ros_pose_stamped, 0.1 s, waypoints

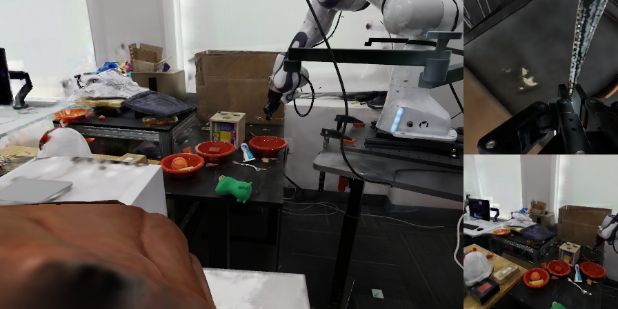R 600 -364 94, 26 -15 -95, 20 97 -10, 11. Camera 5 1104 558, 45 -80 -39, -87 -49 0
pose: {position: {x: 0.6004, y: -0.3639, z: 0.0937}, orientation: {x: 0.094, y: 0.984, z: -0.065, w: 0.137}}
gripper: {position: 0.0107}

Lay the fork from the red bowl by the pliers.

pose: {position: {x: 0.6240, y: -0.4070, z: 0.0717}, orientation: {x: 0.207, y: 0.961, z: -0.056, w: 0.175}}
gripper: {position: 0.0000}
